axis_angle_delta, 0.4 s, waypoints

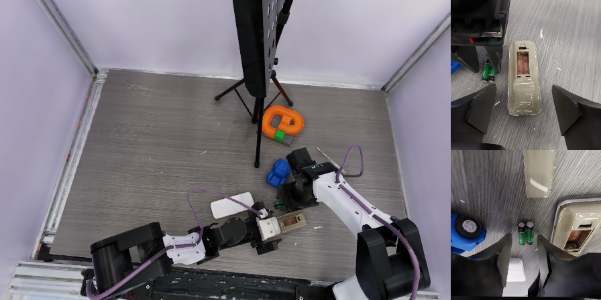R 269 -169 19, 0 0 -100, -96 -29 0, 36. L 189 -137 51, 32 -91 -28, -94 -33 -1, 78. Camera 61 6 892, 40 2 -92, 7 -100 1

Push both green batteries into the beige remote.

right position: -0.2 -0.1 -0.5; rotation: -0.54 0.80 -0.27 0.4; gripper: 3.6
left position: 0.2 -0.2 -0.1; rotation: -0.61 0.09 0.78 2.0; gripper: 8.0
